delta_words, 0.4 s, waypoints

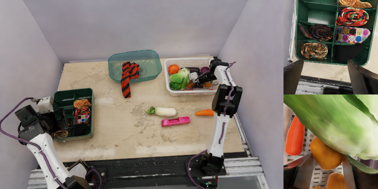R 317 924 632, -70 70 17, -15 -37 92, 52. L -418 770 292, -14 78 61, 97 -1 23, 86. Camera 961, -1 86 51, 100 1 0

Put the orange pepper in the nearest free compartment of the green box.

R right 17 up 20 near 5 tipnear 3 cw 2 close 16 L right 16 up 1 away 6 tipaway 4 cw 2 tipleft 1
